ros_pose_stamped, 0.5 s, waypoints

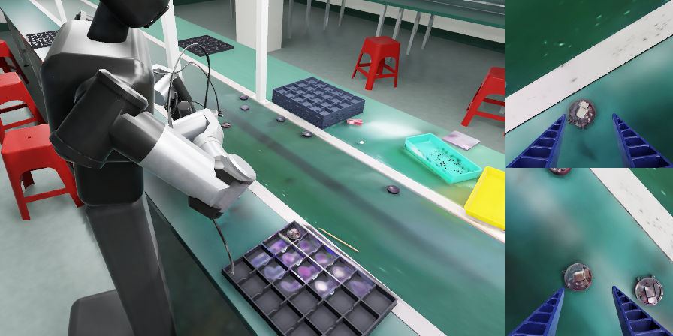R 210 110 59, 14 40 -91, 94 -33 0, 57. L 237 296 57, 40 -7 -91, -17 -98 0, 57. Camera 82 -803 788, 24 76 -60, 95 -30 0
right_pose: {position: {x: 0.2101, y: 0.1097, z: 0.0590}, orientation: {x: -0.795, y: -0.567, z: -0.176, w: 0.124}}
right_gripper: {position: 0.0573}
left_pose: {position: {x: 0.2371, y: 0.2959, z: 0.0570}, orientation: {x: 0.974, y: -0.085, z: 0.208, w: 0.020}}
left_gripper: {position: 0.0572}

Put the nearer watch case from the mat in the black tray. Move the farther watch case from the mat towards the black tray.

right_pose: {position: {x: 0.1994, y: 0.1170, z: 0.0515}, orientation: {x: -0.748, y: -0.629, z: -0.162, w: 0.134}}
right_gripper: {position: 0.0581}
left_pose: {position: {x: 0.2341, y: 0.3052, z: 0.0487}, orientation: {x: 0.974, y: -0.085, z: 0.207, w: 0.020}}
left_gripper: {position: 0.0575}
